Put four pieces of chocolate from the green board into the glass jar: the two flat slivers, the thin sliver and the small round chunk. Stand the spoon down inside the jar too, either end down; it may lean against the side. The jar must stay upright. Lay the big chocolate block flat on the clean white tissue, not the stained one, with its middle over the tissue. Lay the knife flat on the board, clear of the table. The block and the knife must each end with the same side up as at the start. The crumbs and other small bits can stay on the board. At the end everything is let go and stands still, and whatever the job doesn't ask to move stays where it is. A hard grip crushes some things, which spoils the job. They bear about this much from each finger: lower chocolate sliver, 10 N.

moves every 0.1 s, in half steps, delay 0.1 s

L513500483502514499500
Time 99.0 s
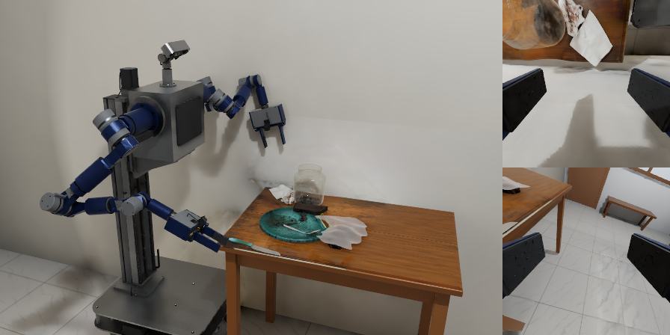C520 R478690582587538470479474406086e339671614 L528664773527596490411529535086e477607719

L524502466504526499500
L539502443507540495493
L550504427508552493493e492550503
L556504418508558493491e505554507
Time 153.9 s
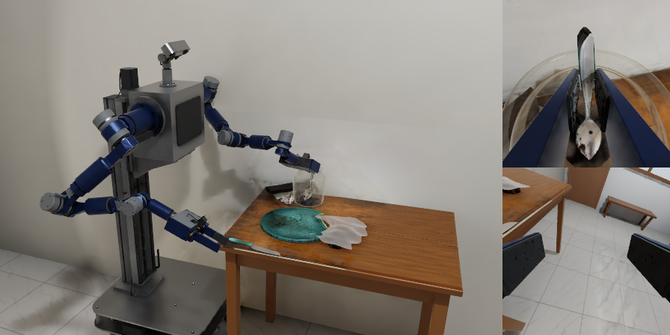C520 R478690582587538470479474406086e339671614 L569683739550550571582500442020e484647737

L500500500500500500508
hold
hold
hold
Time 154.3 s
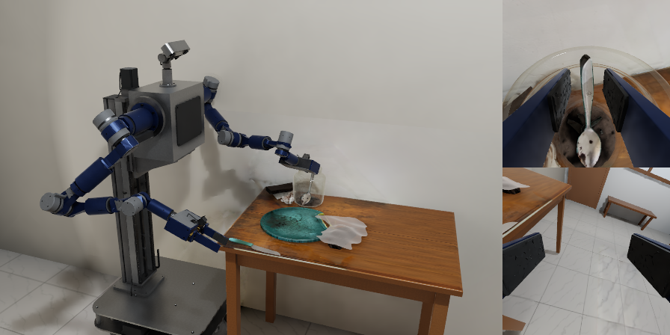C520 R478690582587538470479474406086e340672614 L569684739550550571582500442033e484647737

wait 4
R510500499507504508500 L495474491
R520498497513510519500 L488446483
R532492499521516529495 L483438476492496503500
R538492499527520535495 L479440476486494507500
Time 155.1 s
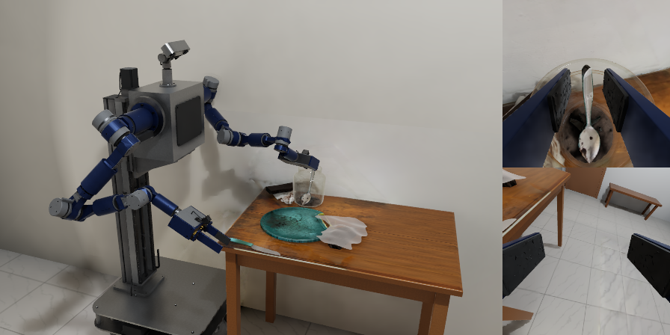C520 R480691582581550469477478405085e352677615 L567677737549551571582500443033e485644735

R540492505530522536495 L480456480469490515500
R539490509531522538500 L483474483453484523500
R537490514529522540494 L484478485449482525500
R537492521529522539495 L483478483451482524500
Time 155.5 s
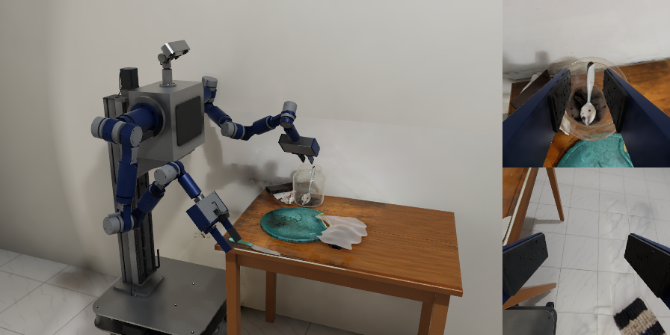C520 R488691584556578472467491406078e397684615 L563669733535574558587497451033e490636734

R539500562523516528488 L481478483453484523500
R539510598515512518489 L482478485453484523500
R521520613512508515489 L488484490464488519500
R503526616512506515491 L493488492475492513500
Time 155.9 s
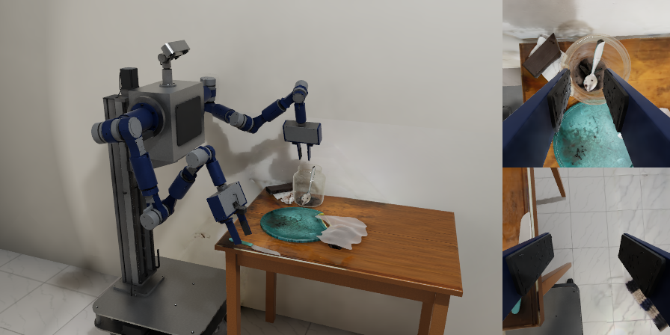C520 R495692599537591480457497410064e422677621 L559665729514594532593499463033e498629736

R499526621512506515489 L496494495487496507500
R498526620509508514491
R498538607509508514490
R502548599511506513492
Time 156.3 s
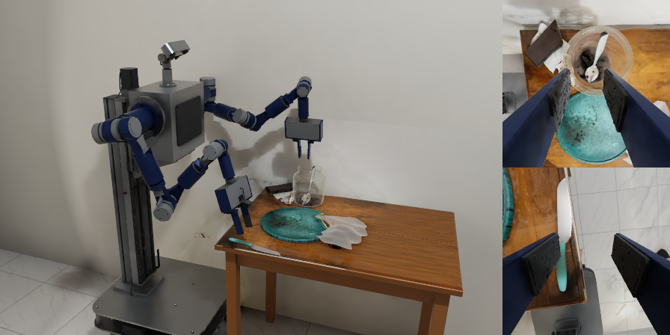C520 R495698624525596485452499412050e425674635 L558664729509597524594500465033e500627737

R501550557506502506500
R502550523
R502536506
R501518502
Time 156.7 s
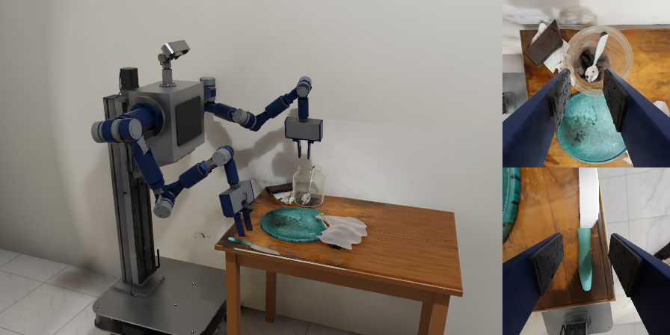C520 R496708635521597489450501413045e422674643 L558664729509597524594500465033e500627737

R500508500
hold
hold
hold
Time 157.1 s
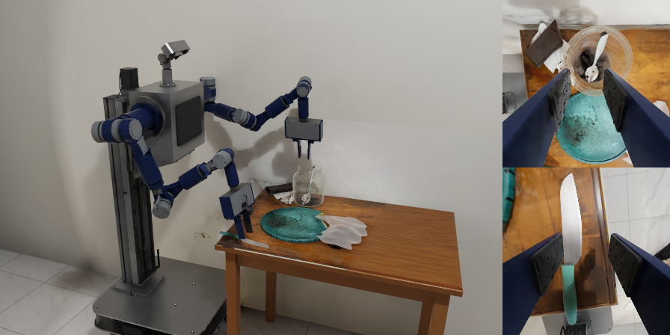C520 R496710635521597489450501413045e420675643 L558664729509597524594500465033e500627737

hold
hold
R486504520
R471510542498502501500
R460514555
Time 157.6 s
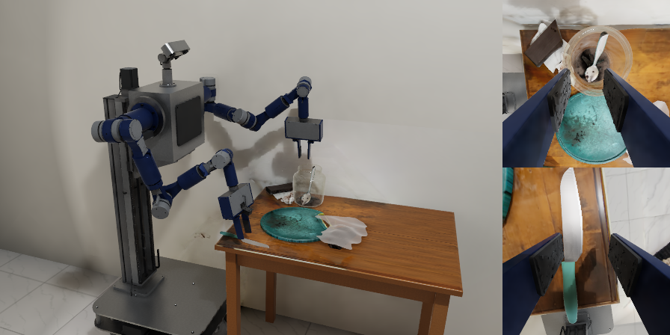C520 R494711638521597488450500413045e418675644 L558664729509597524594500465033e500627737

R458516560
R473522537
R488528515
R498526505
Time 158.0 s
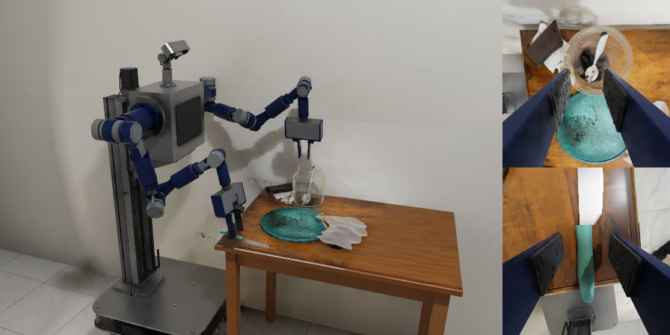C520 R487715648521597488450500414045e411676648 L558664729509597524594500465033e500627737

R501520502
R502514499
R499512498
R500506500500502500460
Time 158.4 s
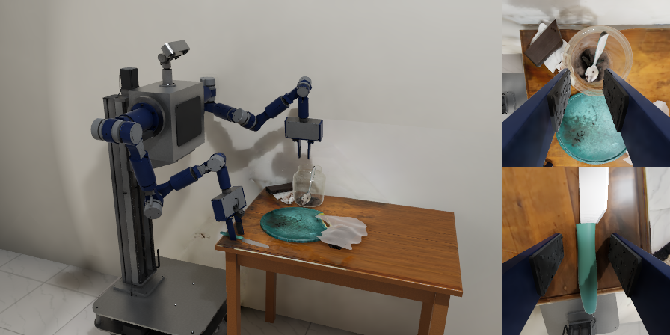C520 R487719648521597488450500414045e409677648 L558664729509597524594500465033e500627737

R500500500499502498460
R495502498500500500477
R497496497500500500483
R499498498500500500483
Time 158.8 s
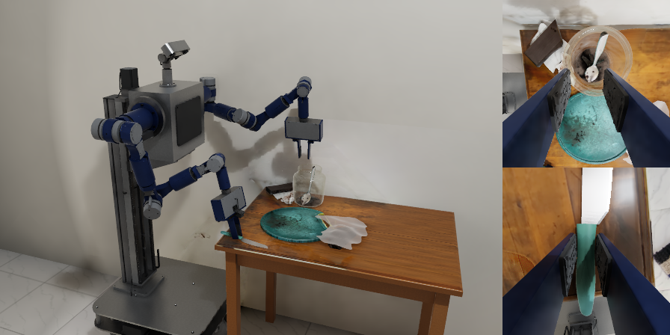C520 R487719648522597488449501414018e408677648 L558664729509597524594500465033e500627737

R500500500500500500483
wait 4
R502476499
R502450499
R535444509500490500490
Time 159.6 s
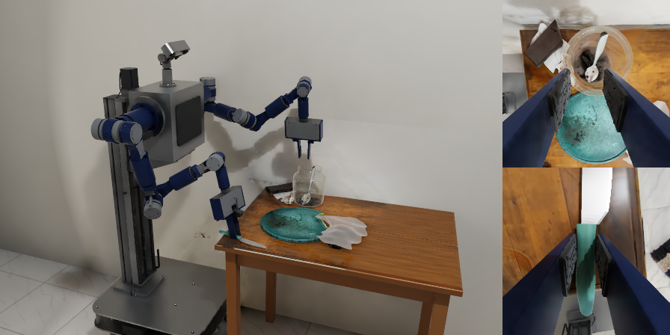C520 R486716647520597487449500414018e411676648 L558664729509597524594500465033e500627737

R564450519500478500490
R590470525500470500490
R608490529500466500490
R615494531502464499490
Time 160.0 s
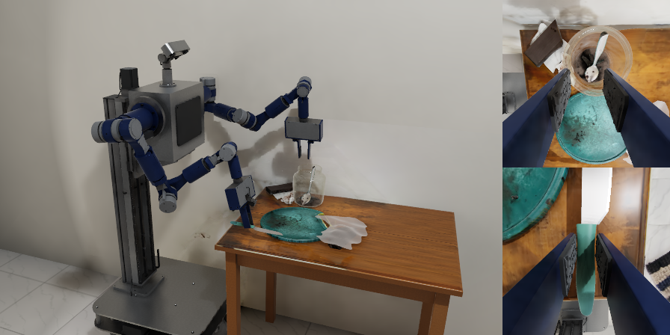C520 R501708651522597491465499406018e425670648 L558664729509597524594500465033e500627737

R615492531502464499490
R610492529500466500490
R610494529500466500490
R592498525502470499490
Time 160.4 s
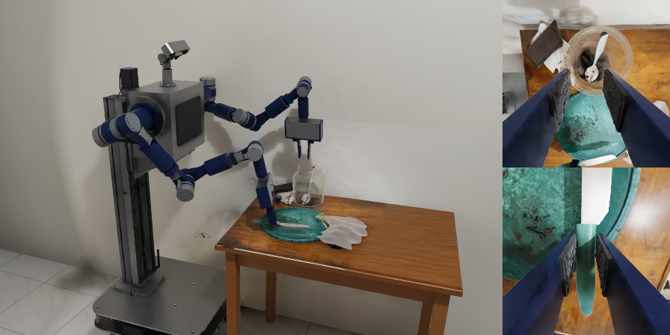C520 R526707658523597498492500400018e441658647 L558664729509597524594500465033e500627737

R570502517500476500490
R539512509499488498490
R517524505
R504518501
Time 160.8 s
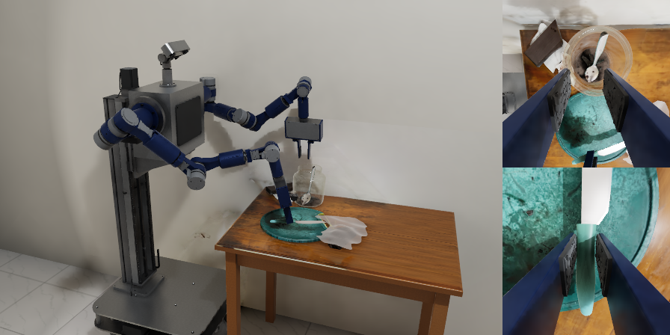C520 R539709661525597501506500400018e451647644 L558664729509597524594500465033e500627737

hold
hold
hold
R502514499
R504530499
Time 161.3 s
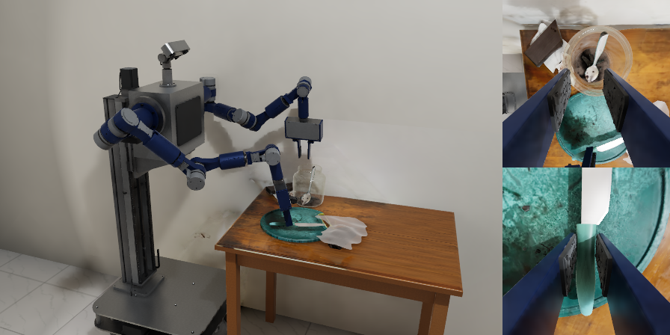C520 R538711662524597502507500400018e451647644 L558664729509597524594500465033e500627737

R502526499
R500516500
R500510500
R500510500
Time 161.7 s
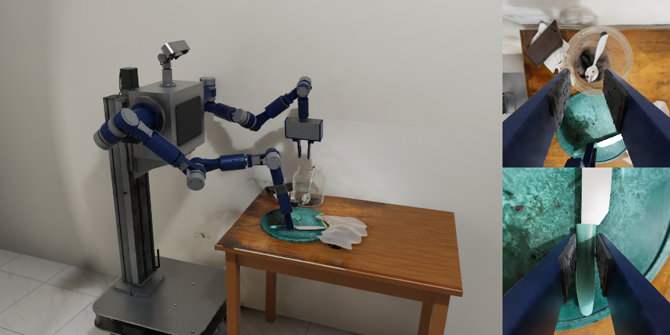C520 R539715662525597502507500400018e451647644 L558664729509597524594500465033e500627737

R500506500500500500521
R500502500500500500521
R500500500500500500509
hold
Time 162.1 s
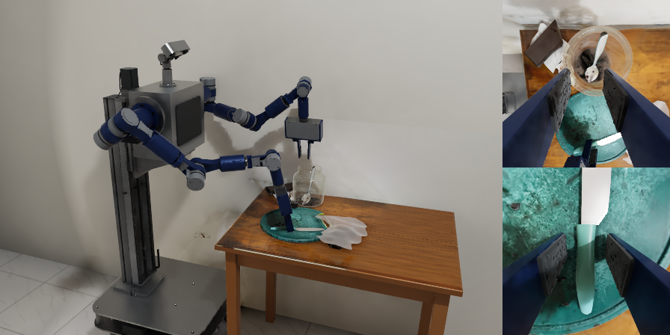C520 R539716662525597502507500400038e451647644 L558664729509597524594500465033e500627737

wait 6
R499478498
R499456498
R482434496500500500506
R462422490500500500506
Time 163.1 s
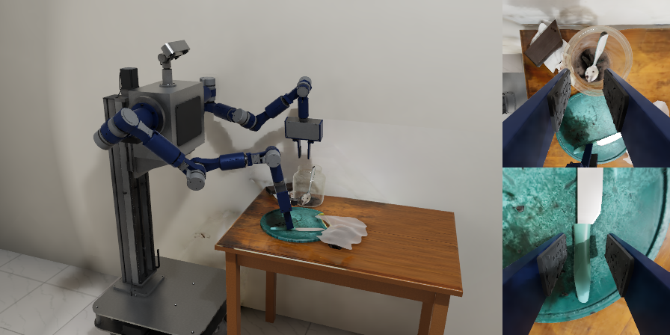C520 R538710660524597501506500400040e450648644 L558664729509597524594500465033e500627737

R444430486500500500513
R428448483500500500511
R442464487500500500508
R458476490501502502505
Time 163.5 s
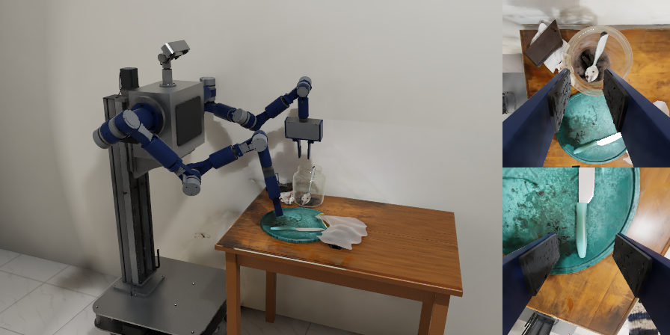C520 R526696658525597502507500400057e446653645 L558664729509597524594500465033e500627737

R479490495
R496498499
hold
hold
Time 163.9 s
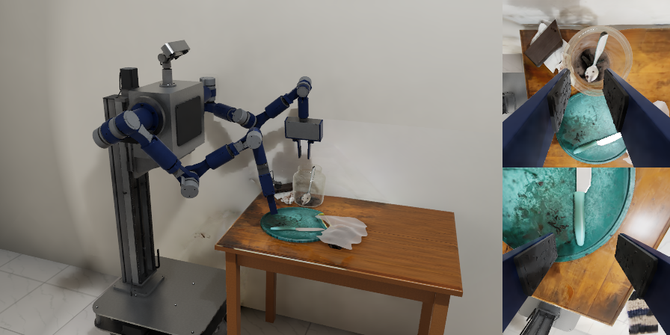C520 R522694657524597502506501400060e444655645 L558664729509597524594500465033e500627737

hold
hold
hold
hold
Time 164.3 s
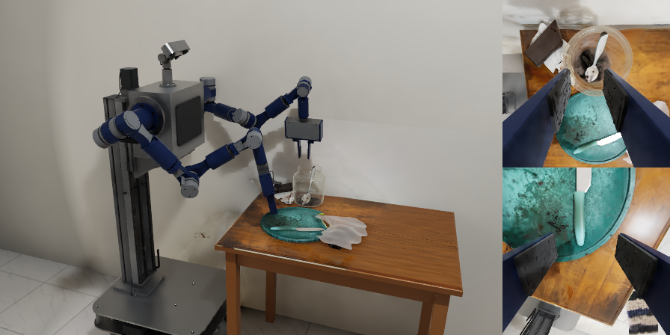C520 R522694657524597502506501400060e444655645 L558664729509597524594500465033e500627737

hold
hold
hold
hold
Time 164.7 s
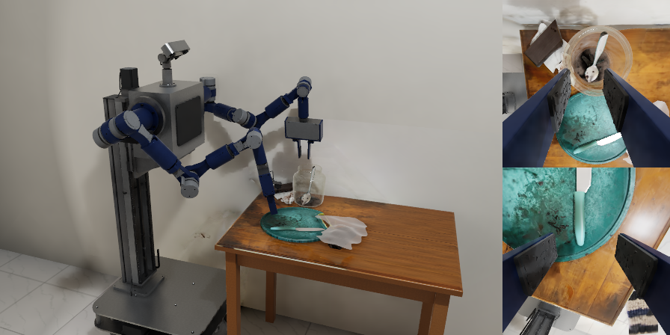C520 R522694657524597502506501400060e444655645 L558664729509597524594500465033e500627737

hold
hold
hold
hold
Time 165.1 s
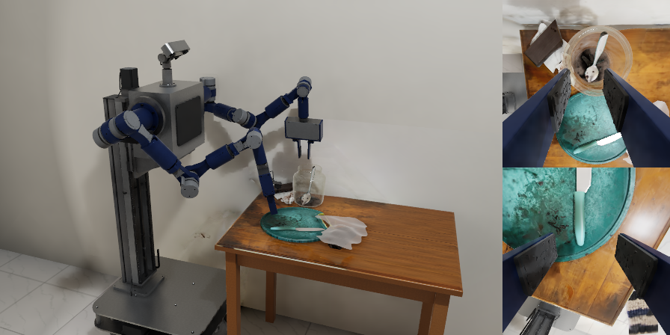C520 R522694657524597502506501400060e444655645 L558664729509597524594500465033e500627737

done
